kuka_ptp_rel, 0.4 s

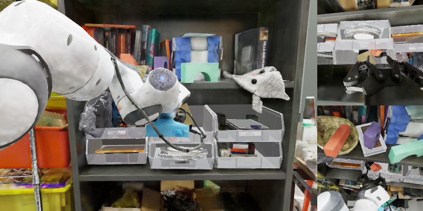R joints 48 -27 -47 -136 33 164 -62, 609 -1 224, 72 40 -57, -48 88 1, 66. Camera -85 -418 449, 82 54 -19, 55 -84 -1

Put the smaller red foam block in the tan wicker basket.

PTP_REL {A1 10.42, A2 2.87, A3 -7.91, A4 1.67, A5 5.57, A6 3.61, A7 -4.82}
GRIP(65.5)
